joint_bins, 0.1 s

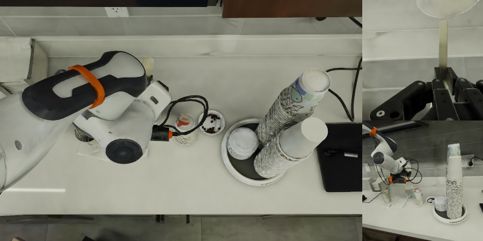R joints 44 18 -37 -124 128 158 -128, 663 90 215, 74 30 -60, -37 93 1, 9. Camera 331 -176 953, 32 16 -93, 42 -91 -1

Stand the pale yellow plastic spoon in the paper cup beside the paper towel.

127 128 129 128 128 128 127 1
